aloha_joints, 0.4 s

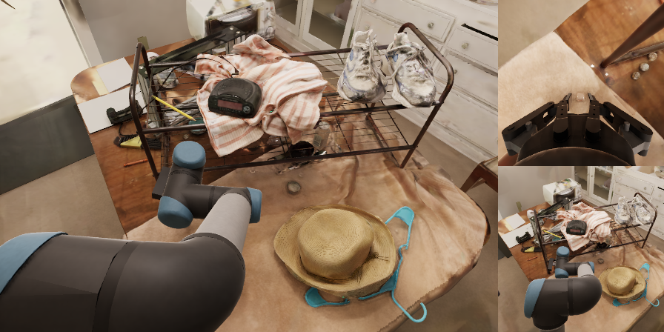R joints -154 -58 100 -133 -78 -87, 474 438 37, -8 19 -98, 92 40 0, 34. Camera 150 8 872, 54 33 -77, 52 -85 0
[-2.686, -1.009, 1.750, -2.320, -1.361, -1.523, 0.40]

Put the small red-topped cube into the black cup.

[-2.680, -0.977, 1.752, -2.357, -1.361, -1.515, 0.40]
